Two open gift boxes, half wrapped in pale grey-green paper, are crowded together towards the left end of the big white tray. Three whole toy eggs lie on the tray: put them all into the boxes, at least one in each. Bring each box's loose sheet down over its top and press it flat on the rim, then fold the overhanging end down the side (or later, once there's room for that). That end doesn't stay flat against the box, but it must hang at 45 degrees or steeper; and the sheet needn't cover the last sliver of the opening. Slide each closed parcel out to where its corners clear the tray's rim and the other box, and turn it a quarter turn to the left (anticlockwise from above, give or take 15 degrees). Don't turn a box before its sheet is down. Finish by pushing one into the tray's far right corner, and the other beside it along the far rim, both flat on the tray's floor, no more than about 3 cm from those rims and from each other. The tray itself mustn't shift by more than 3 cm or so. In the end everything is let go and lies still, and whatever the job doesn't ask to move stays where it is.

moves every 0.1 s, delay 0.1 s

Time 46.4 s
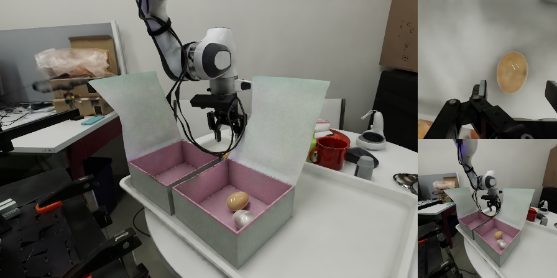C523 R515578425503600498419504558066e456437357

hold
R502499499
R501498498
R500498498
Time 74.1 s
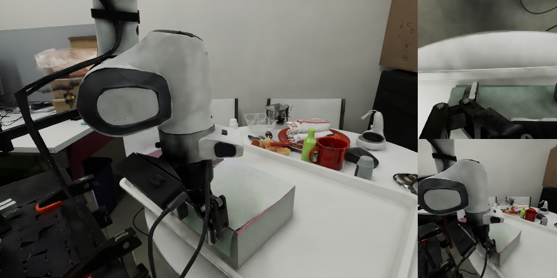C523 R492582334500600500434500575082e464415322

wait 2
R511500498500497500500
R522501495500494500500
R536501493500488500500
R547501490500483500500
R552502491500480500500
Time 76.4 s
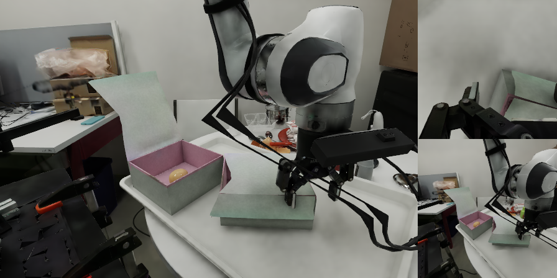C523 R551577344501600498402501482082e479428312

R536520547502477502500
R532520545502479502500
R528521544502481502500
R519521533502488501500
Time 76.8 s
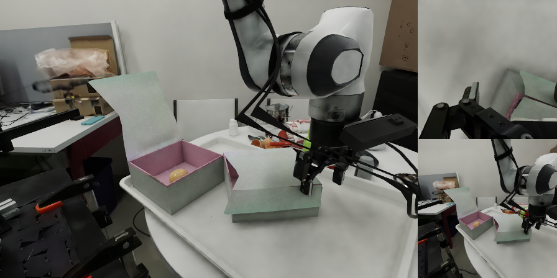C523 R561577354501600498409500459082e483435313

R512521524502493501500
R506520516502497501500
R502519514
R506508502500499501500
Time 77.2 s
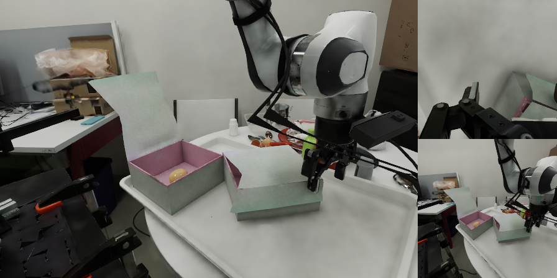C523 R564578358501600498412500452082e485439314

R510498490
R505476489495500499500
R497456490490501497500
R483453505490501497500
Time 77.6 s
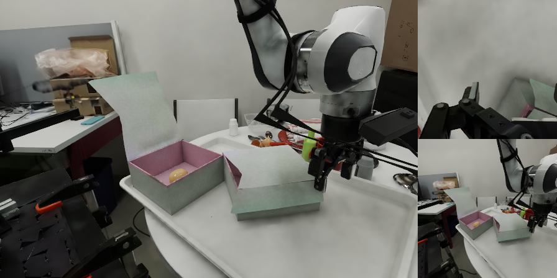C523 R568575355502600496413500451082e484438314

R470457519491502497500
R461467528493502498500
R466482520495502499500
R466492520497503500500
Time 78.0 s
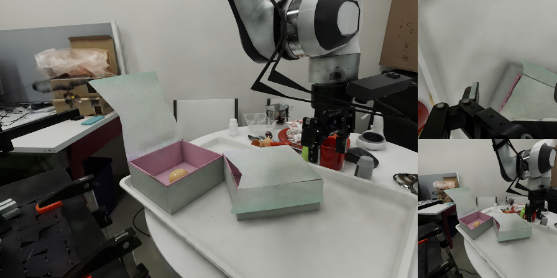C523 R563562361505599489413499451082e478429318

R467499522499503501500
R465502527500503501500
R470502524
R469503529502503501500
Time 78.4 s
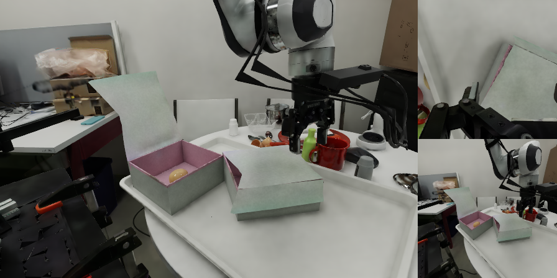C523 R556560368505599488413499451082e474425321

R467504533503503502500
R465505537504503502500
R470505531504503502500
R469506533505503502500
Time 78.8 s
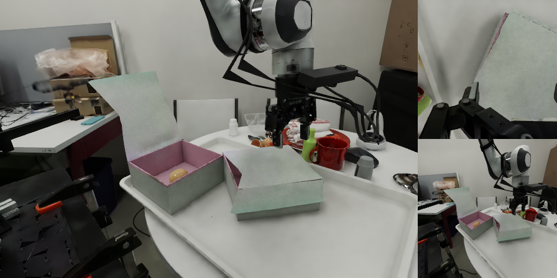C523 R549560377504599489413498451082e473425324

R467507535505503502500
R464508540506504502500
R469507534505504502500
R469508535506504502500
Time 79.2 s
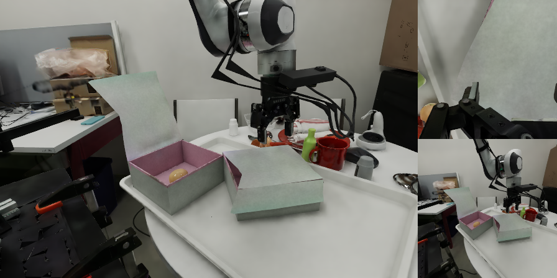C523 R542561386503600491413498451082e472425327

R469509535506503502500
R469510535506503502500
R470510533506503502500
R477510526505503502500
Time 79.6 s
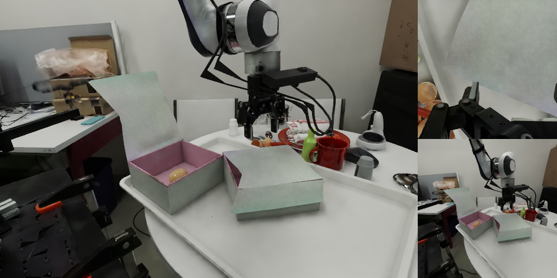C523 R535561395502600493413499450082e470425329

R480510523505503502500
R482510520505503502500
R483511520505503502500
R483511519505504502500
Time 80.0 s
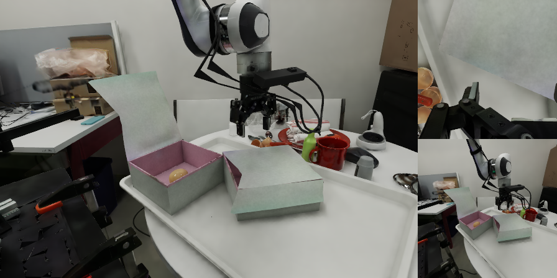C523 R531561399502600495414499449082e469425331

R484512519504504502500
R484512518504504502500
R485512518504503502500
R485511518505503502500
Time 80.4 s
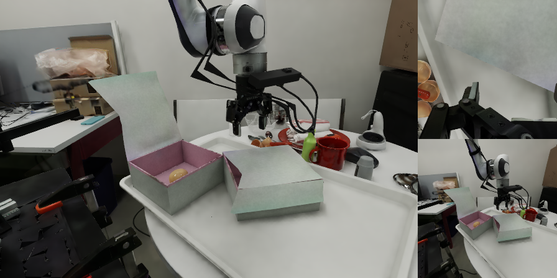C523 R529562402502600496414499450082e469425332

R487511516505503502500
R489511513504504502500
R490510511504504502500
R491510510504504502500
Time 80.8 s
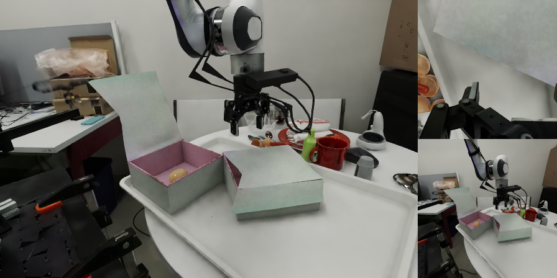C523 R528562404501600497414499449082e469425332

R491510510504504502500
R491510510503503502500
R492509508502503501500
R495506506
R498503503
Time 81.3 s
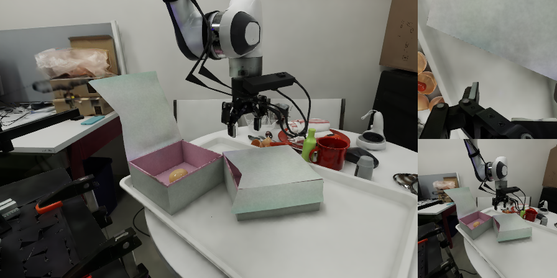C523 R526564406500600499413499451082e469426333

hold
R502499498
R503499498
R502499498
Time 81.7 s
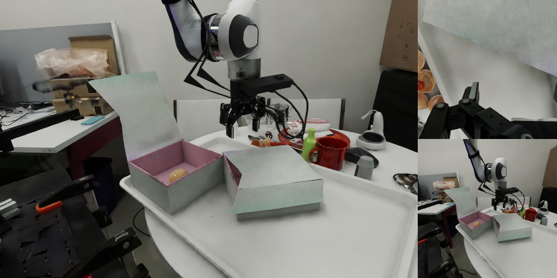C523 R525565407500600500412500452082e469426334

R501499499
hold
hold
R500498500
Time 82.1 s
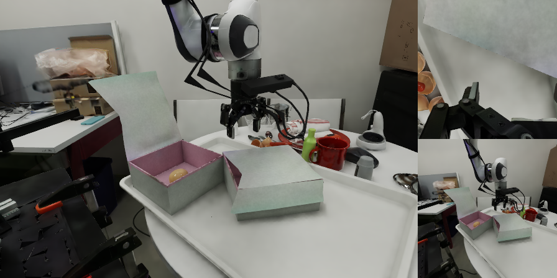C523 R525565406500600499412500452082e469426334

R501498500
R501498499
R501498499
R501498500
R500498500
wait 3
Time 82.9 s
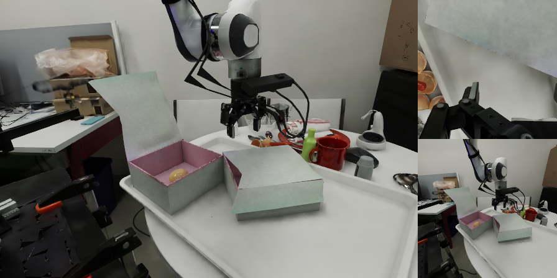C523 R525564407500600500412500452082e469426334

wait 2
R500503500500505501500
R500505502500510501500
R500509504500518501500
R500512506500523500500
R501516509500526500500
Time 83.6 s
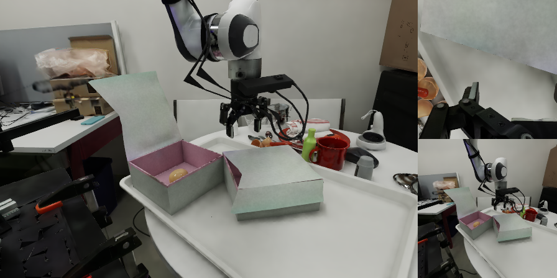C523 R525565406500600499407499463082e468426335

R502520511501527500500
R503534509501519500500
R504546505501512500500
R505550503501506500500
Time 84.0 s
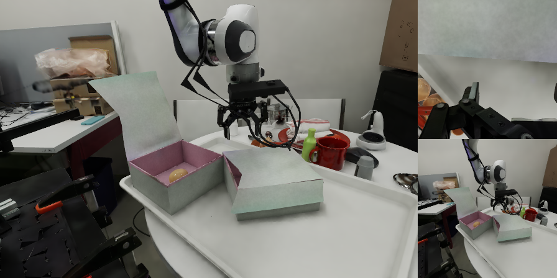C523 R524569408500600499401500485082e468428338

R506545493501504500500
R508536485
R508523473501499500500
R507514464501497500500
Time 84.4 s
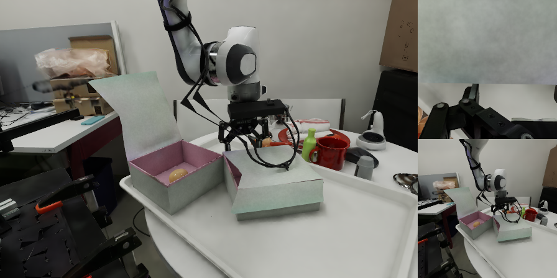C523 R525580404500600499401500489082e471434340

R500508456501490500500
R495505449501484500500
R491501446501479500500
R489498445501477501500
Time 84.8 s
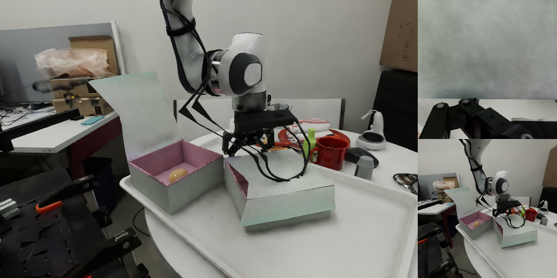C523 R527583393500600499402500481082e473433336

R490496446501476501500
R491495447501475501500
R494495449501475501500
R496495450502475501500
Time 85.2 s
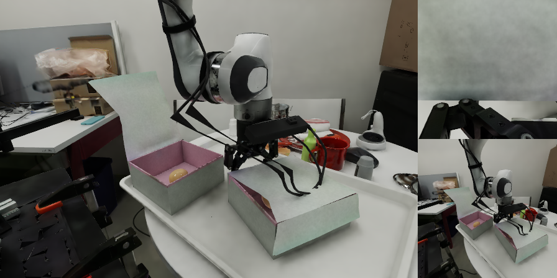C523 R526583377500600498408499461082e475429328

R500495452502475500500
R503496453502475500500
R507496457502478500500
R510496462502482501500
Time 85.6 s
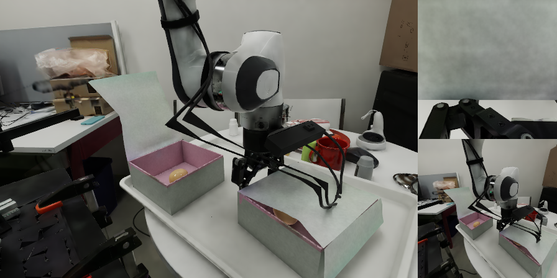C523 R528583361500600498419498441082e476427319

R515496468503487500500
R518497472502491500500
R513497483502494500500
R508498493502496500500
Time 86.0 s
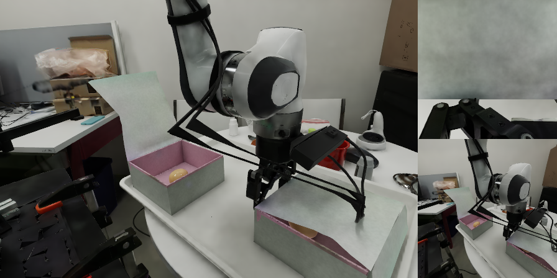C523 R533583350500600498425499434082e478426312

R503498501502496500500
R501499504501496500500
R486495508501499500500
R473491510501502500500
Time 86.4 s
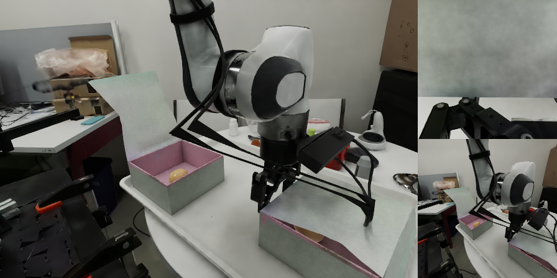C523 R534582349500600499426499433082e478426310

R472491508501503500500
R467483503501511499500
R465476499501518498500
R466471493501523498500
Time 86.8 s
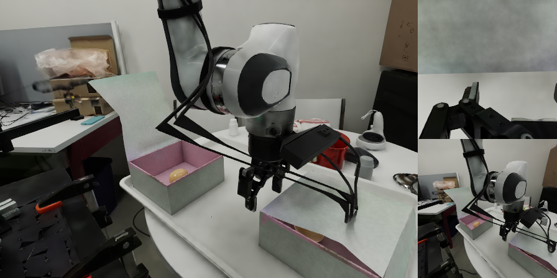C523 R527581351499600500422499437082e476423310

R469468488500526498500
R474468483500528498500
R478469480500529498500
R482473477501529498500
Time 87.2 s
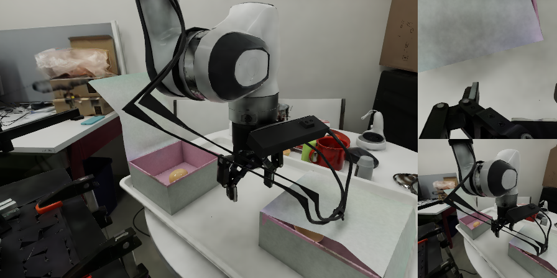C523 R520573348500600500409500459082e468415310

R484477475501528499500
R488483471500528500500
R491487469500529500500
R495492465500529500500
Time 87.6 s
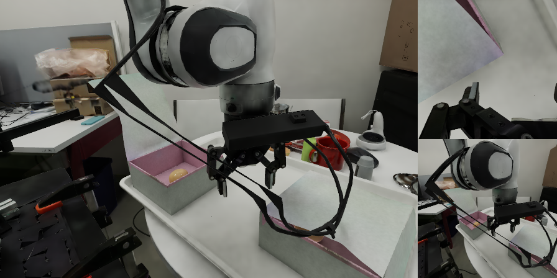C523 R517568341501600499401501486082e462410309

R497496463500529500500
R501500463501529500500
R503502464501529500500
R507505466502529499500
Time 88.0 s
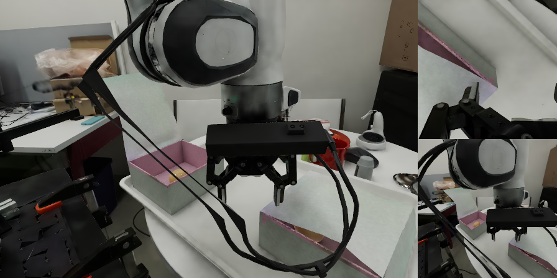C523 R517567330500600498401500514082e460408307

R509508467502529499500
R513514470502529499500
R516520472502529499500
R520527477502526500500
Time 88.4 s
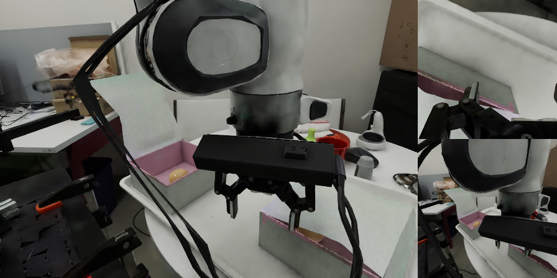C523 R520568320500600499409501542082e461408305

R522530483501522500500
R523530488501519500500
R520527492501515500500
R518524494501512500500
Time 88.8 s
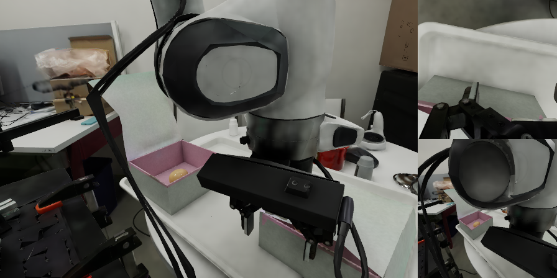C523 R524573314500600500420500560082e466412304

R515520495501510500500
R514518496501509500500
R512516496501508500500
R511516496500507500500
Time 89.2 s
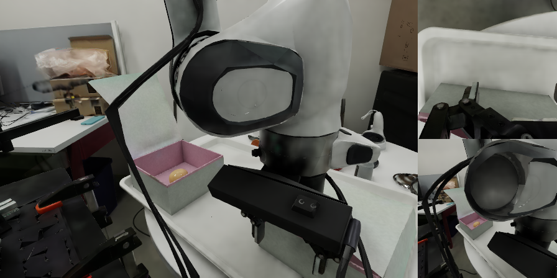C523 R528577313500600500425500566082e470416304

R511515495500507500500
R510515495500507500500
R508513497500505500500
R506512499501504500500
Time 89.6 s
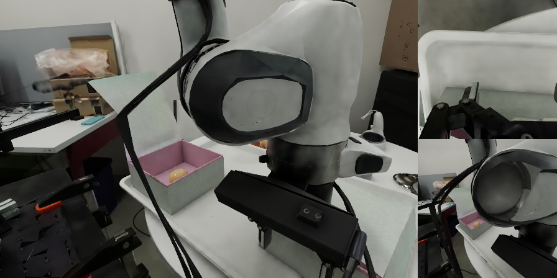C523 R530579311500600500429500570082e472418304

R504510500501503500500
R504509500
R503508500
R503508500
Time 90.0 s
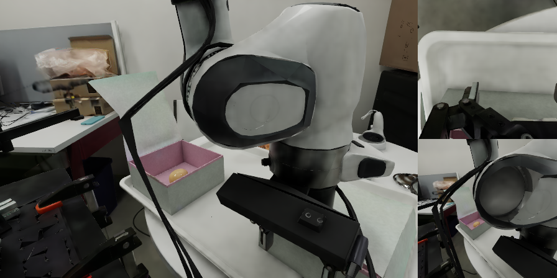C523 R530580311500600500430500571082e473419304

R503507500
R502505500
R502503501
hold
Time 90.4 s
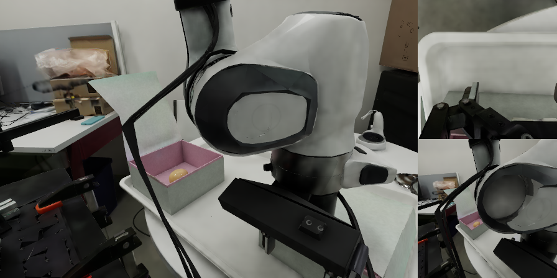C523 R531582311500600500431500572082e474420304

R500499502
R499498502
R499498501
hold
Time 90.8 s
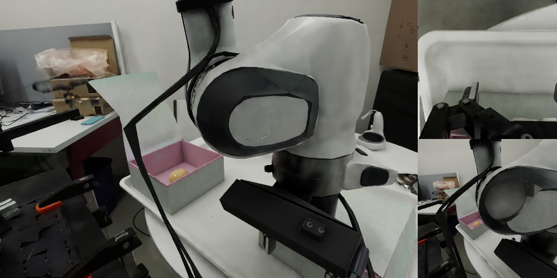C523 R531582311500600500431500572082e475421304

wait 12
R498499499
R498500499
R498500499
hold
hold
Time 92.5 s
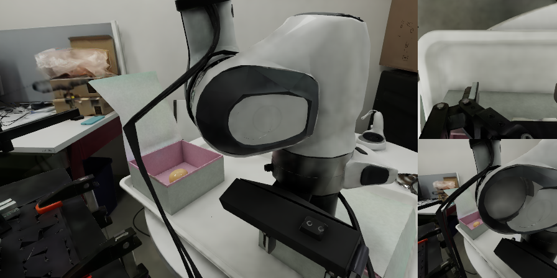C523 R531582311500600500431500572082e474421304

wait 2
R508501507
R516502514
R526502522
R533503528499499501500
R537506533
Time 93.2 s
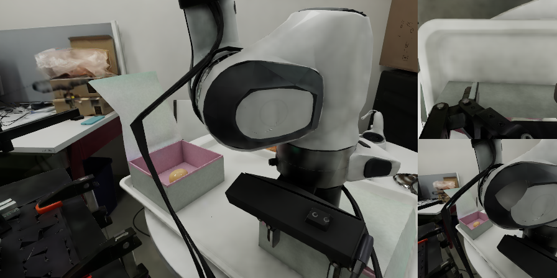C523 R535580314501600501431500572082e474421304

R540510537
R531513529
R531514529
R533515530
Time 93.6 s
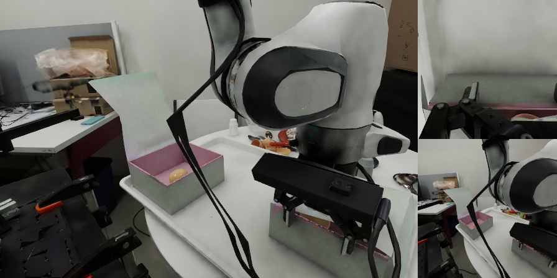C523 R544579323501600501430500571082e476423308

R528514524
R530513527
R531514528
R531513529
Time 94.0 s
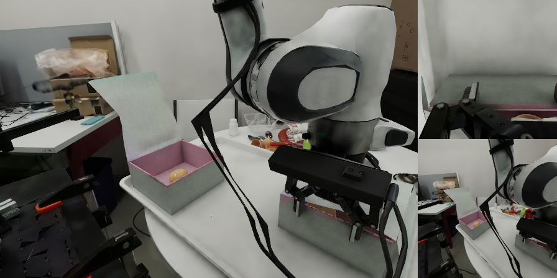C523 R551579329501600501430500571082e478426311

R530513529
R522514522
R515514514
R509514508
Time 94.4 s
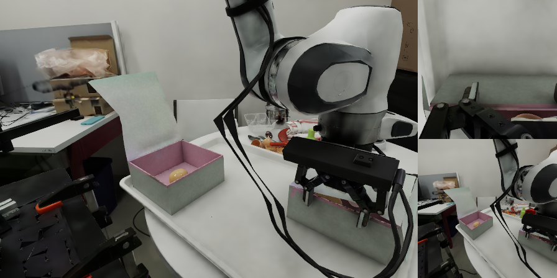C523 R557579336501600501430500571082e480430314

R506513505
R494502503
R482489502499498502500
R465473509498494502500
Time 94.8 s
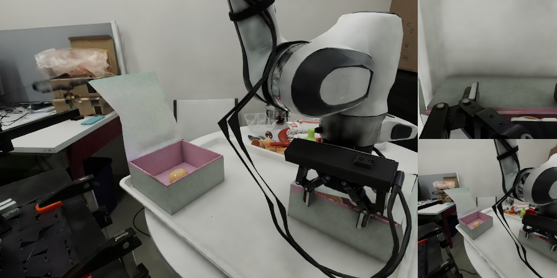C523 R557580337500600501430499571082e480431314

R448459515498490502500
R443455521498488503500
R443456522497487503500
R448460520497486502500
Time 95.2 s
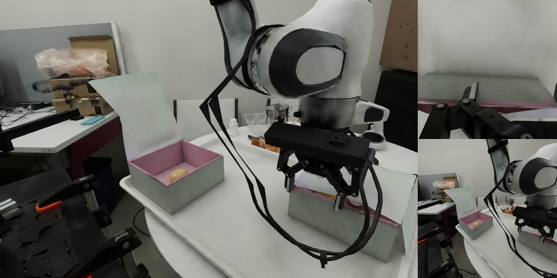C523 R548573344498600501426498567082e475424316

R460470510497489501500
R463474510497489501500
R464475512497488501500
R462474517497487501500
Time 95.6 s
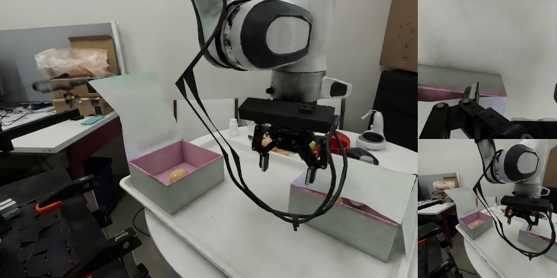C523 R537566351496600499420497560082e467416318

R468477514497488501500
R467476515497488501500
R467476516497487501500
R465474519497486501500
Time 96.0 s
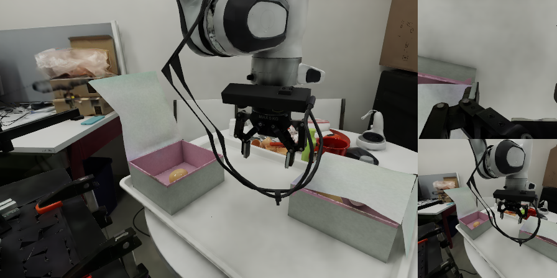C523 R529561359494600498415496552082e462412320

R471478514497488500500
R471477515497488500500
R471476516497487499500
R469475519497486499500
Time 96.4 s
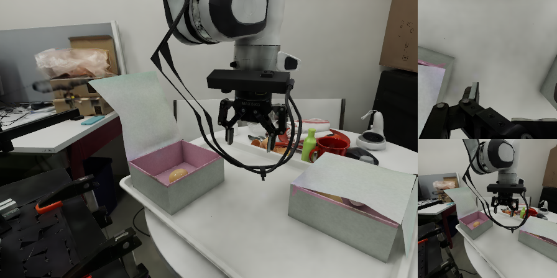C523 R521556367493600497410495544082e457409321

R474478514497488499500
R474477515497488499500
R474475516497487498500
R472473519497486498500
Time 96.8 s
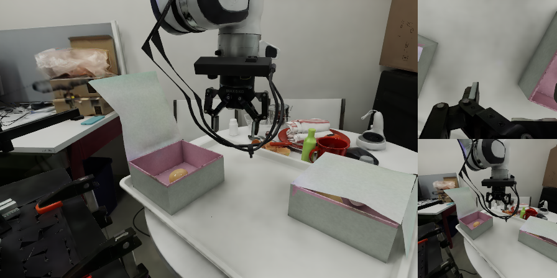C523 R514550376492600495406494535082e452406322

R476477514497488498500
R472471520496485497500
R468466527496482496500
R466464530497481495500
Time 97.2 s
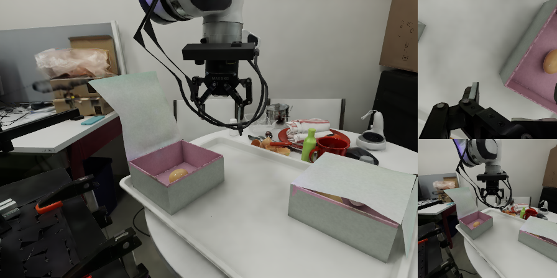C523 R506544385493600493403495524082e447404323

R468464530498482494500
R472466525498484494500
R482475514498487495500
R482477513498488495500
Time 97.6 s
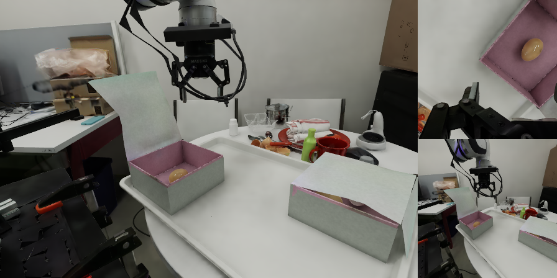C523 R495535397498600493400498509082e440401323

R480478514499487496500
R476476519499486496500
R481479514499488496500
R479478516500488496500
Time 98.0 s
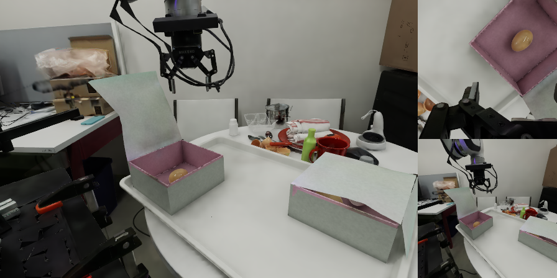C523 R488530404500600494400500499082e436399323

R478478517500487496500
R474477519500486495500
R479480515500488496500
R477480515500487496500
